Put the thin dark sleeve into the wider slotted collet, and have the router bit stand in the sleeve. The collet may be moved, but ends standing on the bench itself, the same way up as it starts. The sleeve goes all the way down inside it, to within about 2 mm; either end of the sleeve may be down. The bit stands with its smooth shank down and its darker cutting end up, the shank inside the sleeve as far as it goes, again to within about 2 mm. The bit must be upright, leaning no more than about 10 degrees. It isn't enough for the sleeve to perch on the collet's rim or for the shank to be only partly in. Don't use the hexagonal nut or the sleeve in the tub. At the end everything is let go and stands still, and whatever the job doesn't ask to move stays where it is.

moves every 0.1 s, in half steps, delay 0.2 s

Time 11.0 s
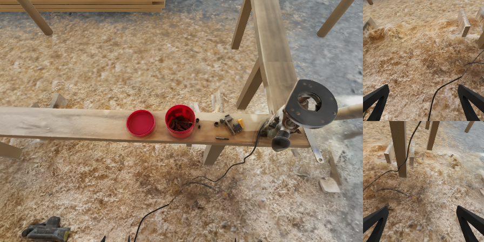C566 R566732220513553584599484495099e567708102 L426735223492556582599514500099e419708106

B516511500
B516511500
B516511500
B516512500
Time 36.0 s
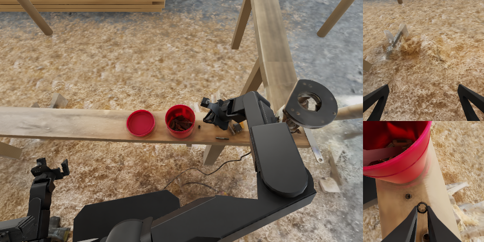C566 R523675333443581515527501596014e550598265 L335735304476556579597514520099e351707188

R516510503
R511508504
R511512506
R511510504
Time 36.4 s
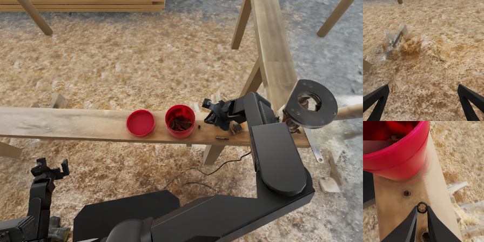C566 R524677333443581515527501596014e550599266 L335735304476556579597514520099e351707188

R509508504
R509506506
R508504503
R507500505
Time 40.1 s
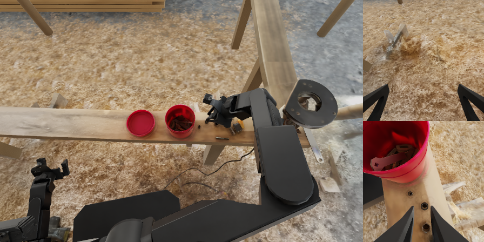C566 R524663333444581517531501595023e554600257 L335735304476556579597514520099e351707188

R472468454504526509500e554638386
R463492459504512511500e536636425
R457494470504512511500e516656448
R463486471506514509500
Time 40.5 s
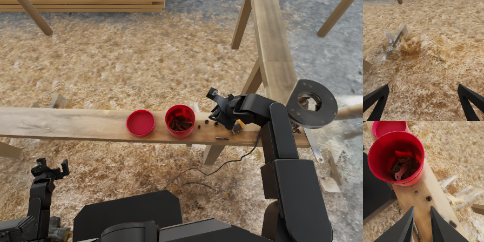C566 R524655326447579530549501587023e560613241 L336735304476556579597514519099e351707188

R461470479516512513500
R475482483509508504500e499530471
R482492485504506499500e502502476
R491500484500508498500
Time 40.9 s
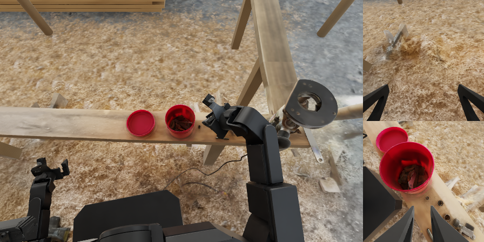C566 R518653322445575538558501581023e561634232 L335735304476556579597514519099e351707188

R488494488504506501500
R488500486502506502500e500510480
R490502486500508500500e500500478
R492500486502508498500
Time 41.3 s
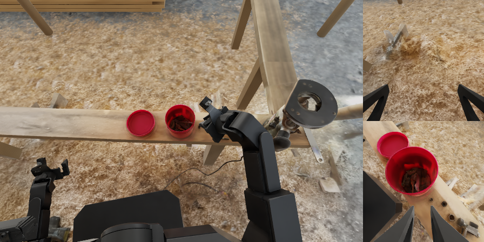C566 R516652319447574541563502577023e561636229 L335735304476556579597514519099e351707188

R491496492
R497500495
hold
hold
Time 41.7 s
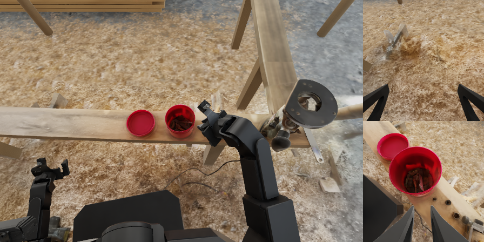C566 R515652317449574544566501575023e561638225 L335735304476556579597514519099e351707188

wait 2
B497503497
B493506493
B489508490
B486510488
B485511487
B484511487
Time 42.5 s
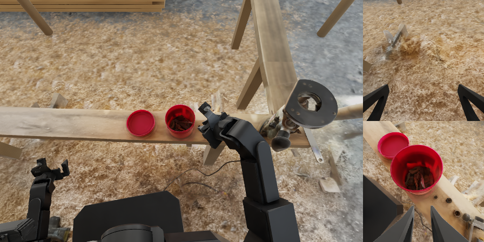C566 R516652314450574544567501574023e560638222 L336735303477556579597514518099e351707187

B484511487
B484511487
B484510487
B484510487
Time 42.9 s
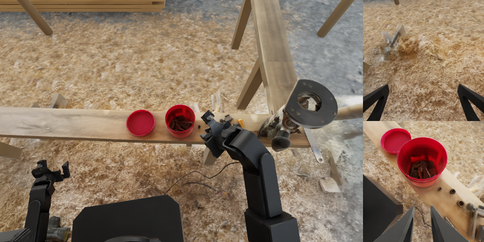C566 R517652308451574546569501573023e560638215 L337735301479556580598514516099e349707185

B484510487
B484510487
B484511487
B484511487
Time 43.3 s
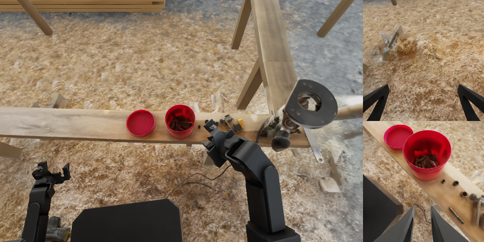C566 R519652301452574547571501571023e558638206 L339735299481556581598514513099e347707183

B484511487
B484511487
B484510487
B484510487
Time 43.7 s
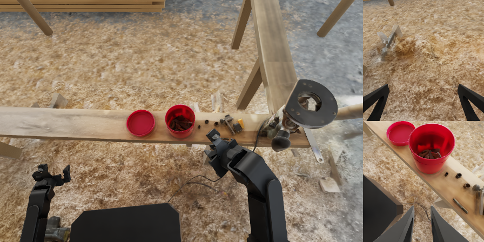C566 R520652294453574548573501569023e557638198 L340735297483556581598514510099e345707180

B483510487
B483510487
B487508490
B492506494
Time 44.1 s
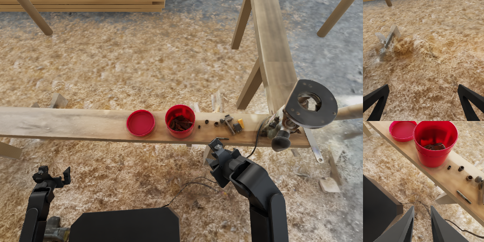C566 R521652287455574550574501567023e556638191 L342735295485556582599514508099e344707178

B496503497
hold
hold
hold
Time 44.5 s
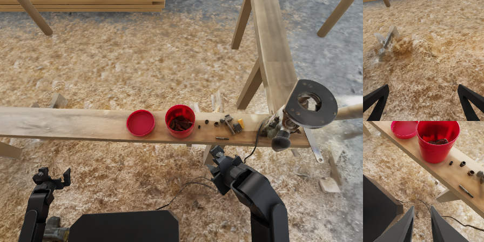C566 R522652284455574550575501566023e555636188 L342735294486556582599514507099e343707177

R503500530
R507500560
R511506553494500496500
R517498555
R513500565
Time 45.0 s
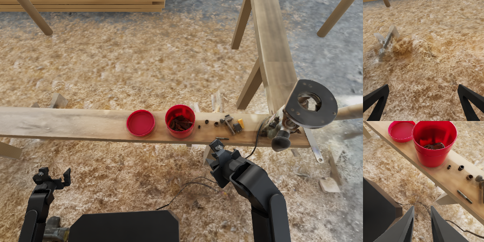C566 R522653290455574550575501566023e556629192 L342735294486556582599514506099e343707177

R523506569494502494500
R522498549496502494500
R522506537494504496500
R515520531494504502500
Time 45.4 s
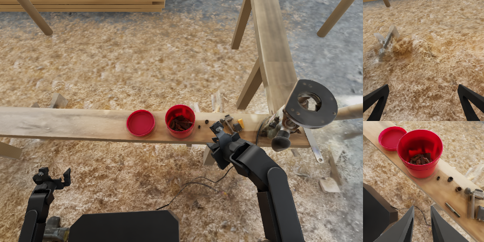C566 R523651303455573551575499567023e556609204 L342735294486556582599514506099e343707177

R519520529492504496500
R511502529
R509502522
R507504512
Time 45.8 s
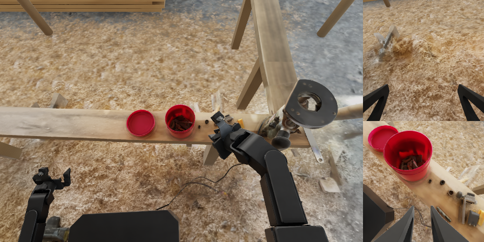C566 R525652310457575551575499566023e553595213 L342735294486556582599514507099e343707177

R505496512
R503494516
R503494518
R505494520
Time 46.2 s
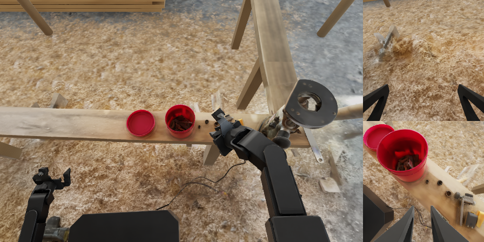C566 R526654312457575550576500566023e551592217 L342735294486556582599514507099e343707177

R505494518
R505496512
R502494508
R500494504
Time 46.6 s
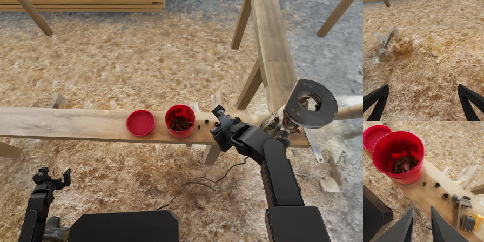C566 R526654315458576550576499565023e549590221 L342735294486556582599514507099e343707177

R500494504
R500492504
R500492504
R500496504
R500496502
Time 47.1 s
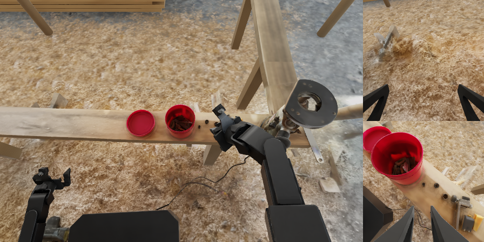C566 R526653315457575550576500565023e549590221 L342735294486556582599514507099e343707177

hold
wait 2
R487522515492490494500
R476544533485480487500
R487536527487486485500
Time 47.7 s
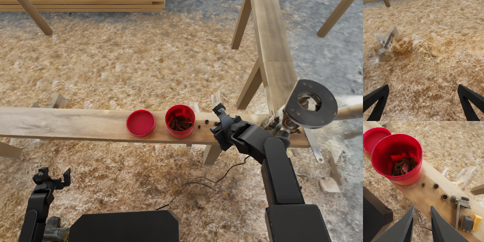C566 R525654315455575549574500567023e547588225 L342735294487556582599514506099e343707177

R493532530491488486500
R489544528491486488500
R488558531485484481500
R487544523491488488500
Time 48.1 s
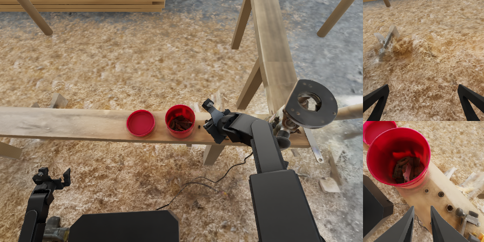C566 R521660321456582538567501575023e541585237 L342735294486556582599514506099e343707177

R501536520497494488500
R502534510496494492500
R502530506496496494500
R500522506498498496500
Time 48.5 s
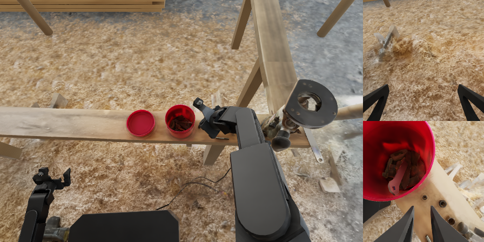C566 R518670325460587529560501580023e533586250 L342735294486556582599514506099e343707177

R500518502
R504520500
R504520498
R502520500
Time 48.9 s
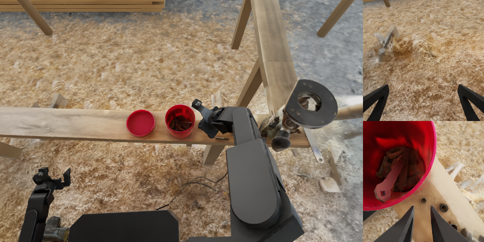C566 R517673326460587528560501580023e532588253 L342735294486556582599514506099e343707177

R500520500
R502514498
R502506498
R504502498
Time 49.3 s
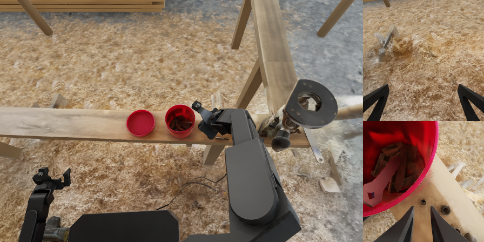C566 R517676326460587528560501580023e532590254 L342735294486556582599514506099e343707177

R502502498
R502502498
hold
hold
hold
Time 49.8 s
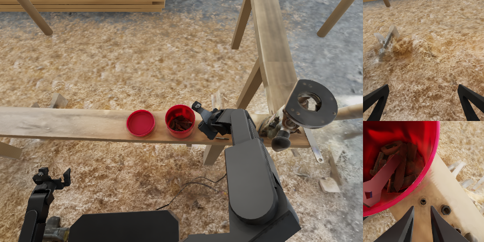C566 R517676326461588528560501580023e532590254 L342735294486556582599514506099e343707177

hold
R496508504
R494514508
R492514504
R498514502
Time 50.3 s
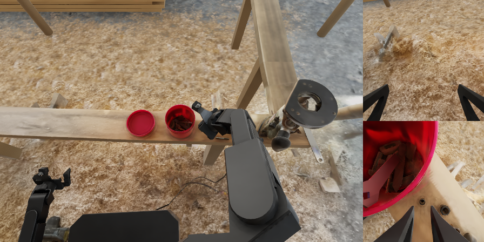C566 R517677327461588528559501581023e532590254 L342735294486556582599514506099e343707177

R500514504
R498518504
R500516502
R502512502
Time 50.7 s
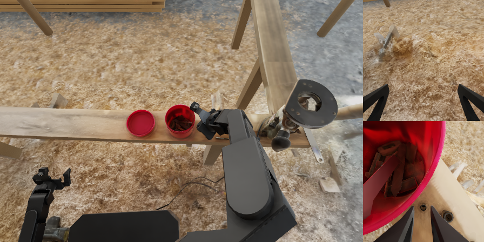C566 R516679327461588528559501581023e531591256 L342735294486556582599514506099e343707177

R504512502
R504512500
R502508500498500498495
R500504502500500498495
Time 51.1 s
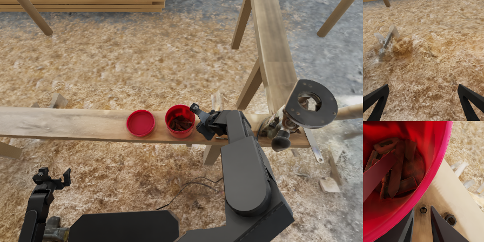C566 R516681327461588528559501581023e531592257 L342735294486556582599514506099e343707177

R500502502500500500494
hold
hold
hold
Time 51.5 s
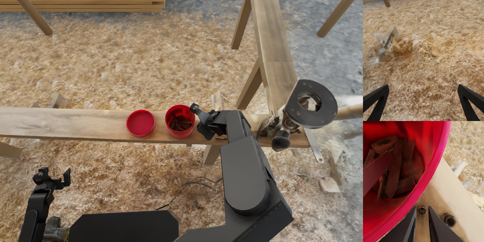C566 R516681327461588528559500581015e530592257 L342735294486556582599514506099e343707177

hold
hold
R500500502500500500495
R500500500500500500495
